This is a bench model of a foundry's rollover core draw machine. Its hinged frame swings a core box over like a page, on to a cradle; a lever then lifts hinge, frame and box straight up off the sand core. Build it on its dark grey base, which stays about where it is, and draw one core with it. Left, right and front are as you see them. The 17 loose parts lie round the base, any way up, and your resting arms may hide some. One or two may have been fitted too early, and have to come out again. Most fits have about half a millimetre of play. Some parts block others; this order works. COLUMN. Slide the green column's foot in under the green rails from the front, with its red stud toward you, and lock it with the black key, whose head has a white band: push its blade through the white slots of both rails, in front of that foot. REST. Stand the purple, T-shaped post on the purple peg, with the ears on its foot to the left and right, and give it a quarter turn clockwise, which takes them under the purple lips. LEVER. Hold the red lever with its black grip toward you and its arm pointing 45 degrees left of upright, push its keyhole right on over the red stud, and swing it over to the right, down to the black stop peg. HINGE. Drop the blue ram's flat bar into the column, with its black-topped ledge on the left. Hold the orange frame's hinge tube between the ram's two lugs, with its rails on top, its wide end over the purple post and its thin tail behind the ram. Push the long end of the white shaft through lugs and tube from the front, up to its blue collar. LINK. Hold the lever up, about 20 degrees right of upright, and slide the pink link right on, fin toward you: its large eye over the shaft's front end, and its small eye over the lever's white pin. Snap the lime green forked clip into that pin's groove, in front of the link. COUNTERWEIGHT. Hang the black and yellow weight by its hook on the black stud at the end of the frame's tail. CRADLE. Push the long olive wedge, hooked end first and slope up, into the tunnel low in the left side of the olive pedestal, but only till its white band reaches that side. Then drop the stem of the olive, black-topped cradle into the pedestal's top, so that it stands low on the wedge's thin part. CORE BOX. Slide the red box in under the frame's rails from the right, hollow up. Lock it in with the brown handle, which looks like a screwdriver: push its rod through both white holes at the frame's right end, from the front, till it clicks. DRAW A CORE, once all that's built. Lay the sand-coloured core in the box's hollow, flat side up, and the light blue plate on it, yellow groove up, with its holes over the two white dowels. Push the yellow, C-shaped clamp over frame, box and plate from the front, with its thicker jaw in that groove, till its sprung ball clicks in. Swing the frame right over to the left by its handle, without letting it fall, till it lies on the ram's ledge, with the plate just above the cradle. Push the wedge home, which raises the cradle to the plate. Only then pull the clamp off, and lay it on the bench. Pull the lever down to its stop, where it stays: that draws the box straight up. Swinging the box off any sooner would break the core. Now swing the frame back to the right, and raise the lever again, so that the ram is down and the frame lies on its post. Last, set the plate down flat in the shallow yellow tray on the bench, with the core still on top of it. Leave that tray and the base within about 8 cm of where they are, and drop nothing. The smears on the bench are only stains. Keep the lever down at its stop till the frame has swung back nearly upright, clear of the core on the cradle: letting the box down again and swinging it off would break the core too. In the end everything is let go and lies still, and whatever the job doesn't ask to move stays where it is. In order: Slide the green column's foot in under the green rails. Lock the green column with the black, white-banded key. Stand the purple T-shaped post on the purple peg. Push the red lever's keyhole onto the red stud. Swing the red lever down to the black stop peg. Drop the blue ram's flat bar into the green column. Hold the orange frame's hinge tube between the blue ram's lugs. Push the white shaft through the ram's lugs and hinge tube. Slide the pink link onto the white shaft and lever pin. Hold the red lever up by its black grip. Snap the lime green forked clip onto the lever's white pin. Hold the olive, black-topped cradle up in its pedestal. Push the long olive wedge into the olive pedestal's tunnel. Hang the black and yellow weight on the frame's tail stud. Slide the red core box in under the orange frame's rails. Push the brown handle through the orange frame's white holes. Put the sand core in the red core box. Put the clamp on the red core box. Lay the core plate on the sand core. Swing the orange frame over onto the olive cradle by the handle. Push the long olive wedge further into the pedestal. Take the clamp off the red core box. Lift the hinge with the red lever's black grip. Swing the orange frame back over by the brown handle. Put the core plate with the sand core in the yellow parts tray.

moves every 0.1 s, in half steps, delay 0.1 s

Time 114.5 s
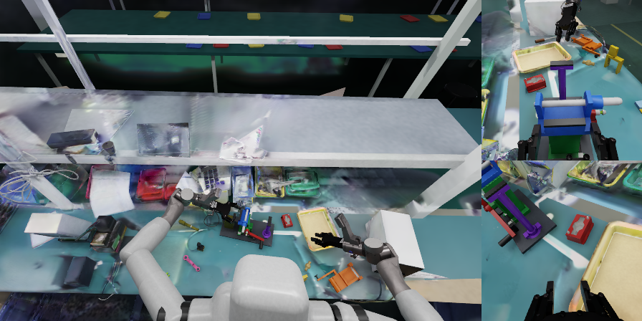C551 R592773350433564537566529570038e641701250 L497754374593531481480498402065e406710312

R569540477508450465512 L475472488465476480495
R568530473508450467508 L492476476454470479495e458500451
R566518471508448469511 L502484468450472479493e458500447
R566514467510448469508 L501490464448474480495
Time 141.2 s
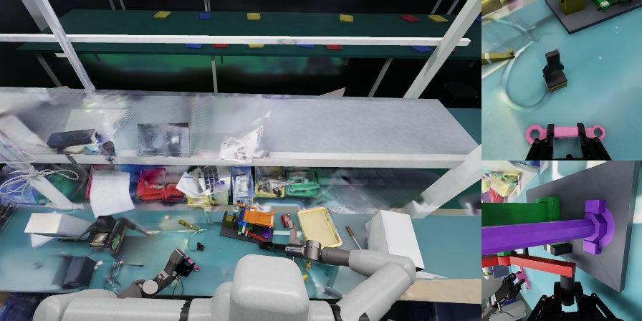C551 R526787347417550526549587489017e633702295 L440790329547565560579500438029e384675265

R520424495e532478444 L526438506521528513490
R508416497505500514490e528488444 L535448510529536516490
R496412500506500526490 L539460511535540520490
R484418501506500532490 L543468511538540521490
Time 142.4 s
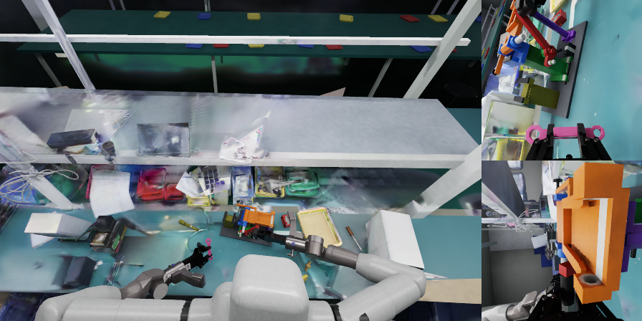C551 R514752349406517530516599496017e636703289 L469768336572538558505581442029e383682265

R494496498 L568478521551528510490
L578480523551528510490
Re501512492 L584480524551528508490
Re501512490 L592486528548528505490
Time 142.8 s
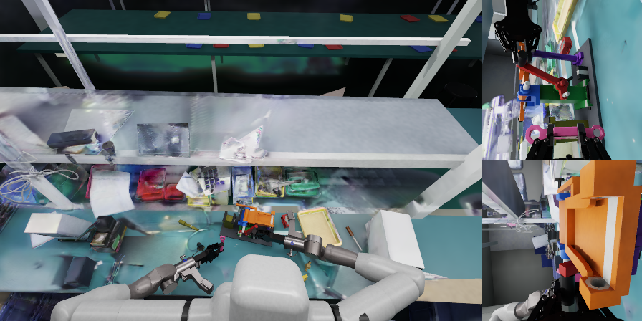C551 R514752349406517529516599497017e636704290 L485765339582523553488596476029e384698266

L594494530546526505490e530624506
L576500525532518502490e532602502
L554506520518508499490
L529506508508504499490
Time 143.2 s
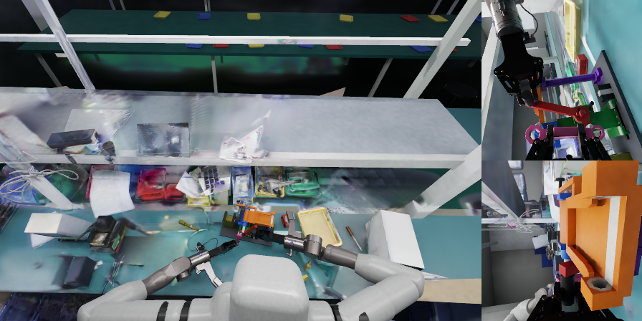C551 R514752349406516530516599496017e636705289 L500765344588514545483599502029e388715268

L510498503
hold
hold
hold
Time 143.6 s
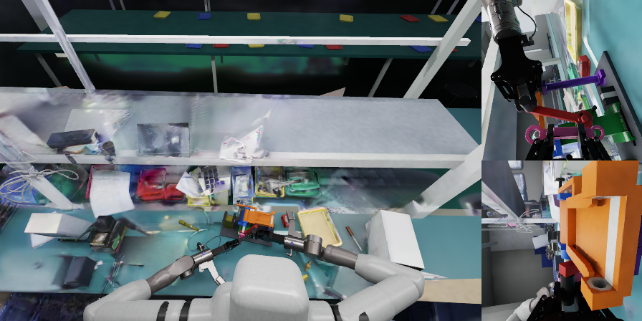C551 R514752349406516530516599496017e636705289 L501765345588513545484599503029e390718269

hold
L504500502500498500490
L505502508498494500490
L505500514
L507498516
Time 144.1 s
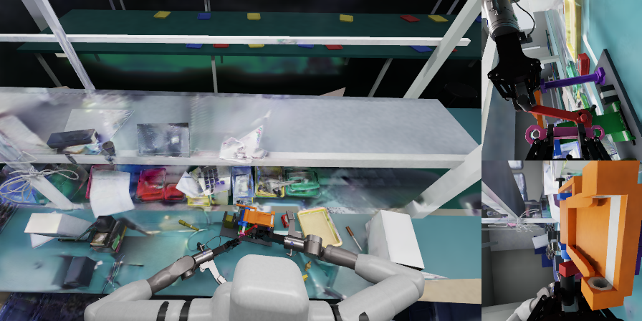C551 R514752349406516529516599496017e636705289 L502766346587514547484599502029e390719269

L503498514
L501498512
L501500510
L501500510
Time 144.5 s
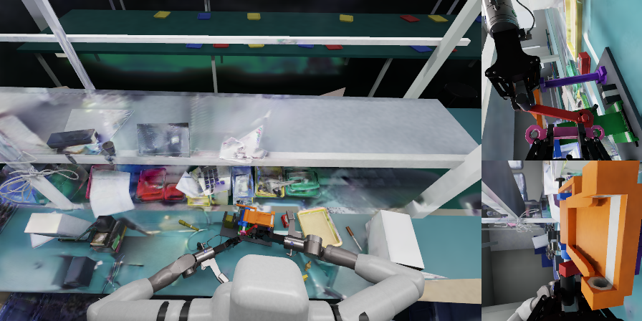C551 R514752349406516529516599496017e636705289 L502765348587513547484599502029e391721269

L501500508
L501500508
L501500508
L501500508
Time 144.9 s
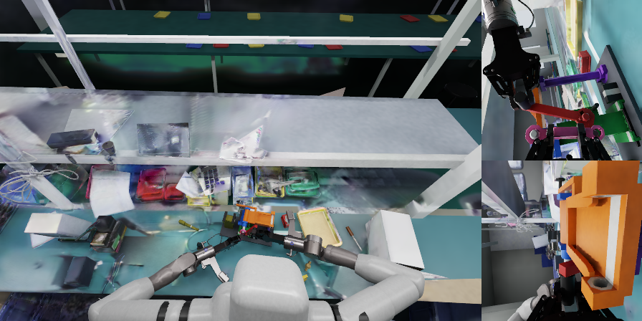C551 R514752349406516529516599496017e636705289 L503765349587513547484599502029e391721270

L500500504
hold
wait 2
L500500506
L501500508
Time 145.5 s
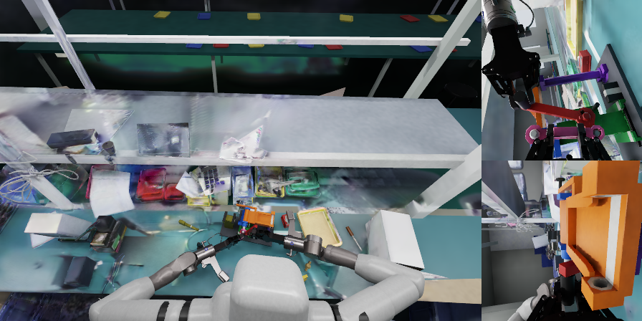C551 R514752349406516529516599496017e636705289 L503765350587513547484599502029e392722270

L501500510
L501500510
L501500514502498500490
L503500518
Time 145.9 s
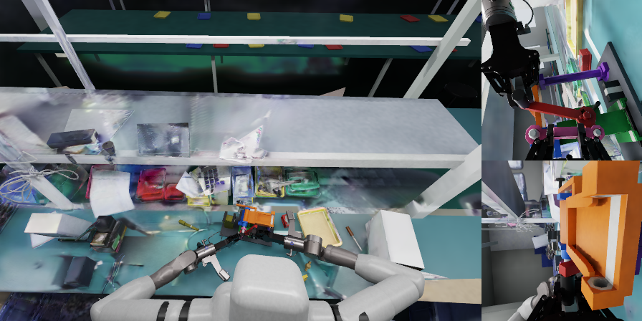C551 R514752349406516529516599496017e636705289 L503765352587513547484599502029e392723271

L501500514
L499500512
L498502502
L498502498
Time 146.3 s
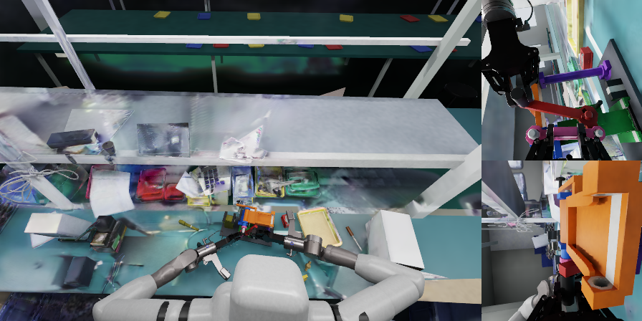C551 R514752349406516529516599496017e636705289 L504765353587513547484599503029e393724272

hold
hold
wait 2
R502500500500500500514 L498502500498500502514
R500500500500500500513 L498502500498500500510
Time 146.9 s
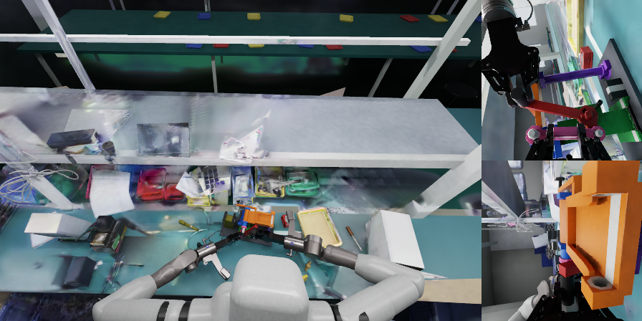C551 R514752349406516529516599496018e636705289 L504765353587513548484599502030e393724271

R500500502500500500511 L500500500500500500508
hold
hold
hold
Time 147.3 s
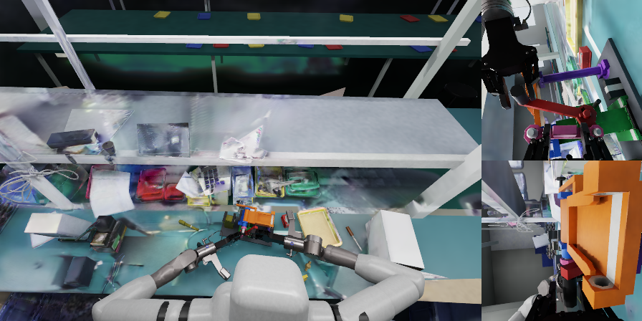C551 R514752349406516529516599496029e636705288 L503766353587513548483599502038e392723271

hold
R522498494 L481496489
R541494487 L463494481
R552486474513492489500 L436504468486496503500
R551480460525484480500 L421510459472492506500
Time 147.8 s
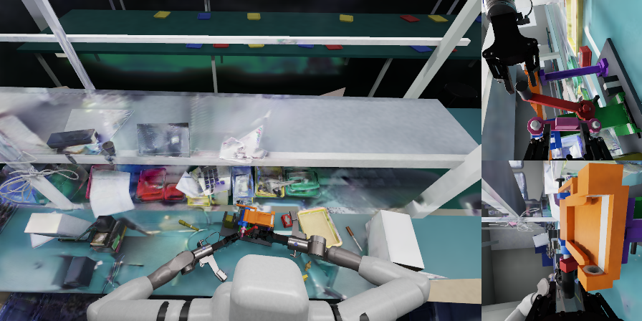C551 R520751346405518527519598500029e639701283 L497765350586515548484599498038e389715269

R540470463534478474500 L414520452457486509500
R528468466542472467500 L412528448445482510500
R524464472546470467500 L412532446442480508500
R527466478548470469500 L410534444442478506500
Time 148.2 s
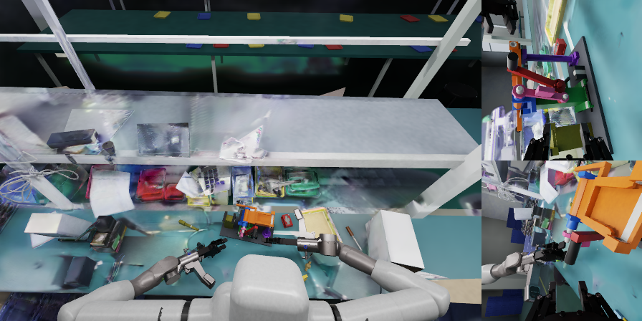C551 R526746337407534515537587532029e642695275 L478769341578537550483590461038e384693266

R529468488548468469500 L406536442442476502500
R530470494546468471500 L404536443444474500500
R534472506548468473500 L400536443444472500500
R537474511548468473500 L400536445446470496500e520420529
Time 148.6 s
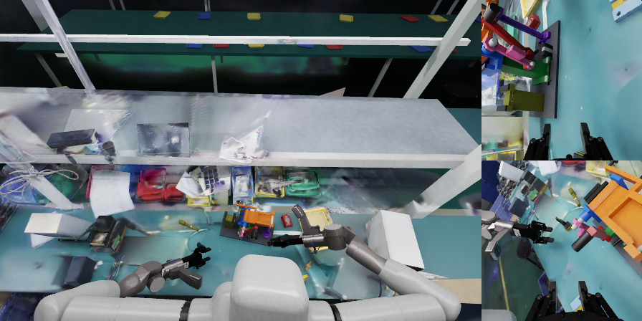C551 R533742335414550507541561568029e643692272 L460776330570556545496566425038e385673268

R546478521550470472500 L394534447449466493500e520436531
R554482528552470474500 L390538446449464493500
R568490531551476480500 L386536444453462489500
R578496533551480484500 L382534446457458487500
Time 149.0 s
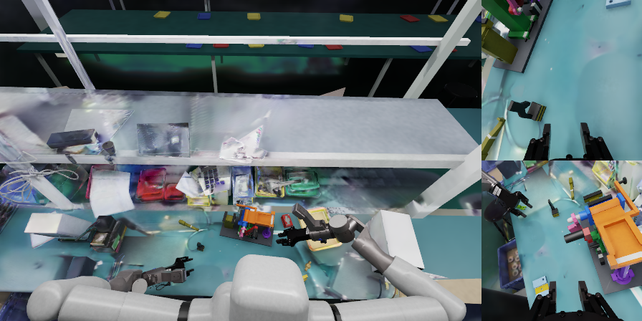C551 R544739339423562510531524592029e643690268 L439782320564565541523535409038e388663272

R573506519537488491500 L374532445459454487500
R561510506526496496500 L372528443463454487500
R536512497512500499500 L374520441471456488500
R512506495 L382514440477458490500
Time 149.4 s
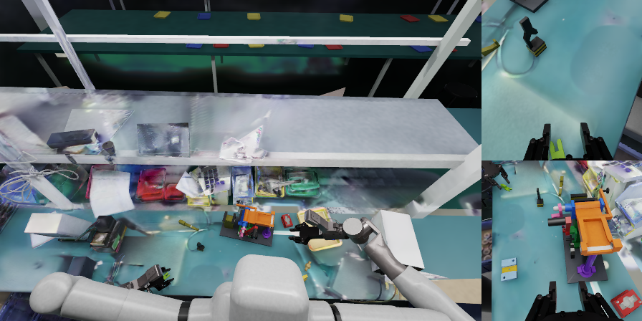C551 R555740342424563519526502596029e644689260 L414787311557569545555508417038e388663275

R500502496 L412508450483470493500
L439502460490482497500e495504486
L471498480496492500500e497500484
L488498497
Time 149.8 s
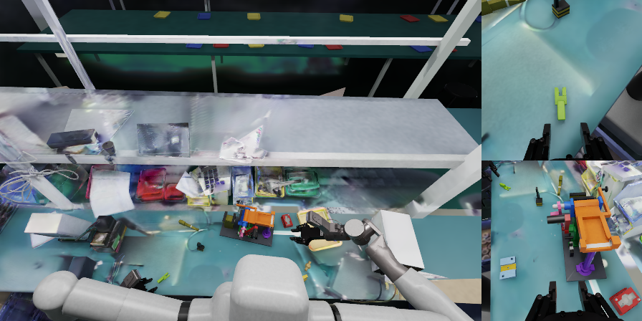C551 R555740342424563519526502596029e644688259 L401788303552571547568499427038e388665275

hold
hold
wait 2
L507510508
L513522515
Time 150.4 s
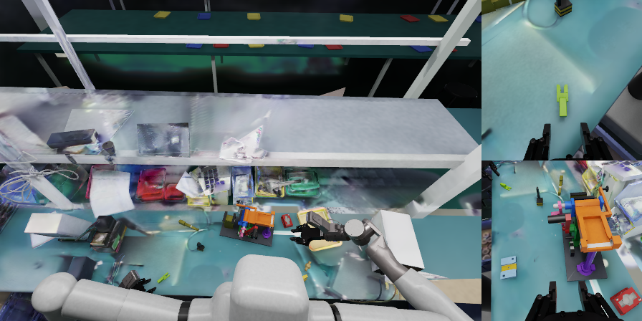C551 R555740342424563519526502596029e644688259 L401788303552571547568500427038e387665274

L522528525504500498500
L524532528
L522530525
L520524523
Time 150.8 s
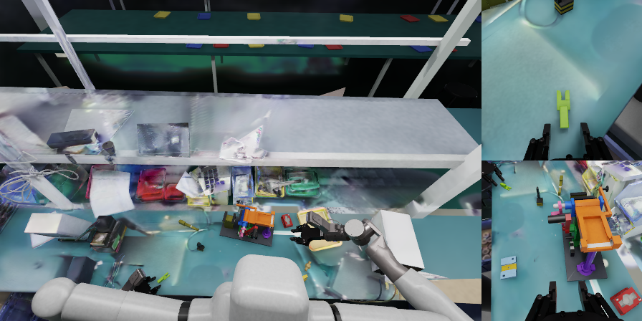C551 R555740342424563519526502596029e644688259 L405794307552570548568500427038e386669272

L511512513502500500461
L505502508502500500461
L500500502500500500474
L500500502500500500489
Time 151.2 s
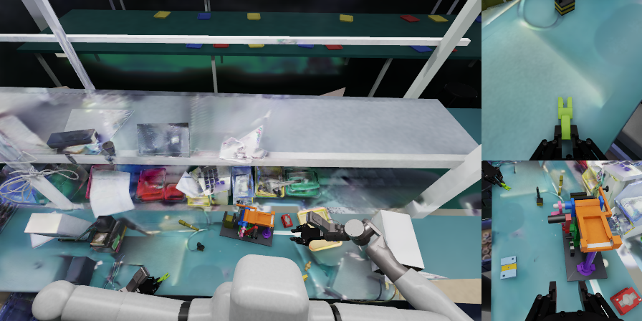C551 R555740342424563519526502596029e644688259 L406796309552570549568500427011e385671271

L500500502500500500489e499500490
L500500502500500500489e499500490
hold
hold
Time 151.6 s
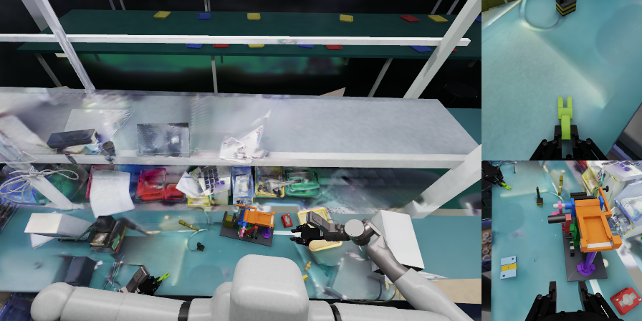C551 R555740342424563519526502596029e644688259 L406796309552570549568500427011e385671270

hold
hold
hold
hold
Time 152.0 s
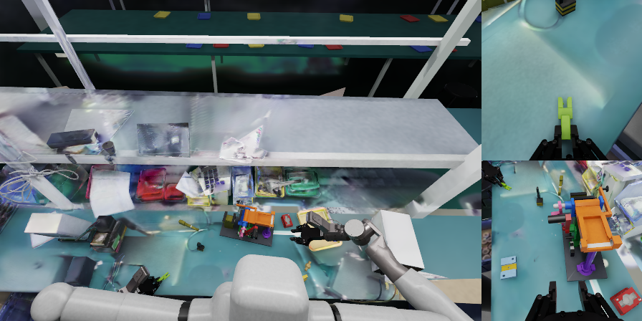C551 R555740342424563519526502596029e644688259 L406796309552570549568500427011e385670270

L502480500
L502460500
L531446510506514500490
L561444518510530497490
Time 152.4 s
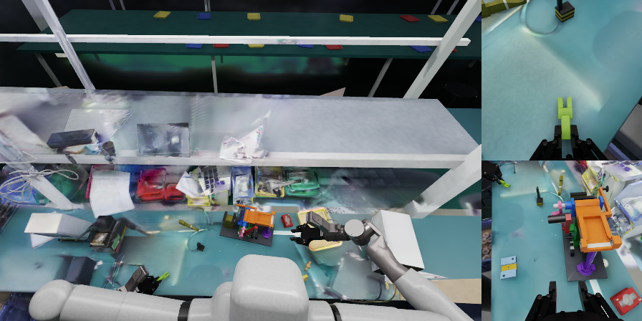C551 R555740342424563519526502596029e644688259 L409790309554570547565501424011e386667271

L595450537522542494490
L612460548532550496490
L614468558540546497490
L611468562544542499490
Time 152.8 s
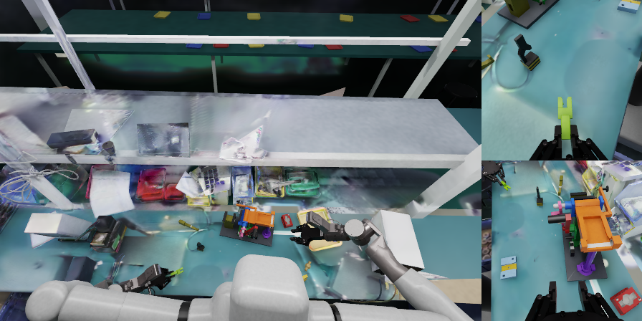C551 R555740342424563519526502596029e644688259 L430782316570561538536516408011e386666270

L607470563550536501490
L601472567554532500490
L597476565554528500490
L591476568556524500490
